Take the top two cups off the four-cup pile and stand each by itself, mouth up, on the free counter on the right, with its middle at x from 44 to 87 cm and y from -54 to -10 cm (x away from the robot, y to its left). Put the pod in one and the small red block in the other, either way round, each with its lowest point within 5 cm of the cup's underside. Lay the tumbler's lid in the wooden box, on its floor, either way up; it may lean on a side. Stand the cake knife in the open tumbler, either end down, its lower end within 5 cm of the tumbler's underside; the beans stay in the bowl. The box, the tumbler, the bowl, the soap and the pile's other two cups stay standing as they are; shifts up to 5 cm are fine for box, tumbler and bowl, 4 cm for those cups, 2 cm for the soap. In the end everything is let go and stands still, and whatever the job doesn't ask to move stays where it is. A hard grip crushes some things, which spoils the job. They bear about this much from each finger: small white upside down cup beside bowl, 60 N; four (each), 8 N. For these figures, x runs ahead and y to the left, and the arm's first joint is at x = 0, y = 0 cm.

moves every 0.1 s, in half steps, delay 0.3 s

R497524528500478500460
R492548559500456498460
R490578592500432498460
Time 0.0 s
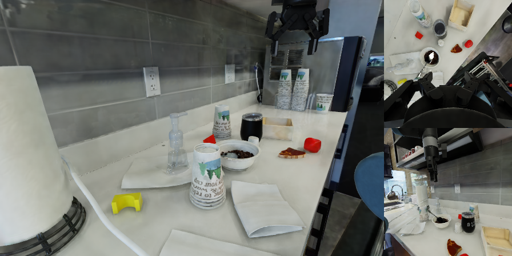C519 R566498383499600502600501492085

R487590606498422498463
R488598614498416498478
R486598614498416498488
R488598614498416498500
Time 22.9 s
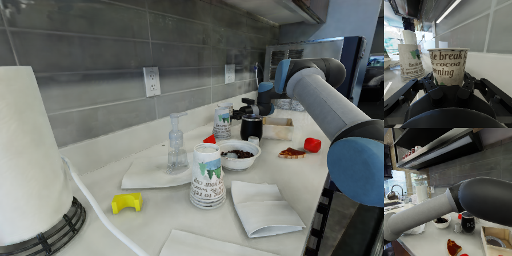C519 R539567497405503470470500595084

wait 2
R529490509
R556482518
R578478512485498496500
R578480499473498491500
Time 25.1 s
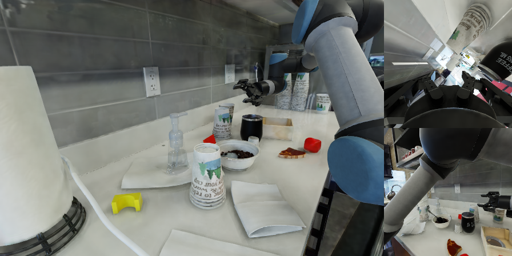C519 R544531455417504444550550430071

R464514502469496477500
R482506500487498489500
R496498500
R498498500
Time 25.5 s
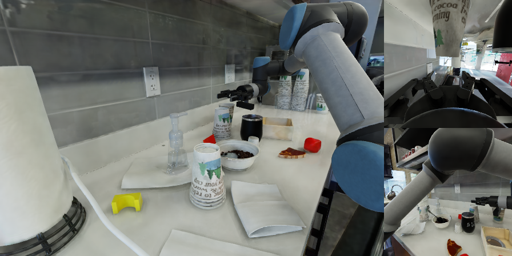C519 R530536454421504439561500421071

R498496500
R498496500
R498496500
hold
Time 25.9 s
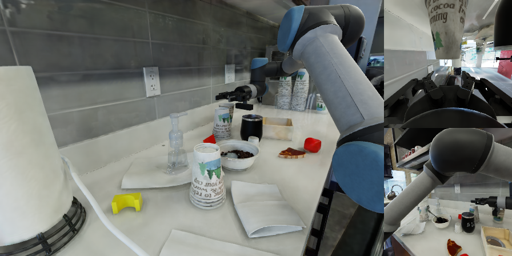C519 R530536454421504439561499421071

hold
R494518497
R489538491
R485554490
R485556490
R491568493
R496580496
R500578498
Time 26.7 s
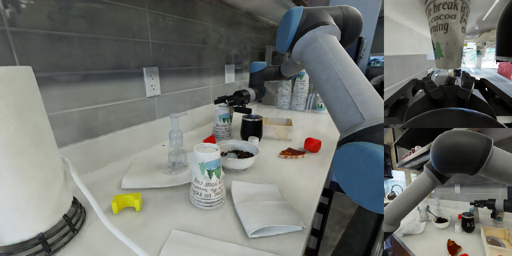C519 R528544453421505439561500421071

R500568498
R500546498
R500532498
R500516498
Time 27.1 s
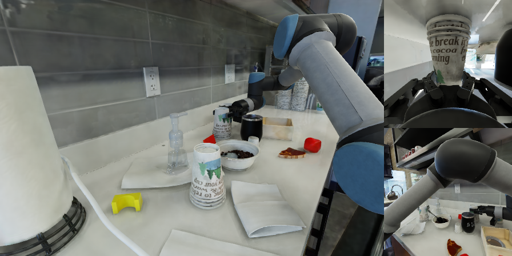C519 R527555453421505439561500421071

R500510498
R500508498
R500508498
R500506498
